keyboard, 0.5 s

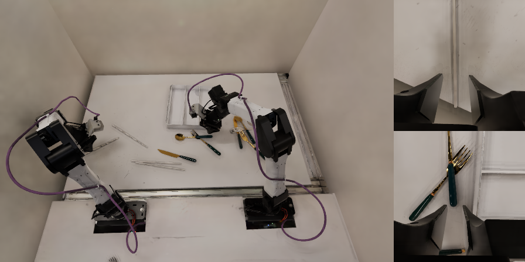R 65 885 545, -51 86 1, 2 0 100, 25. L -489 900 463, 36 90 23, 54 -1 -84, 40. Camera 954, 1 86 52, 100 -1 0

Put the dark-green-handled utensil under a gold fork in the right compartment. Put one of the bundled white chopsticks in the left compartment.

R> f1
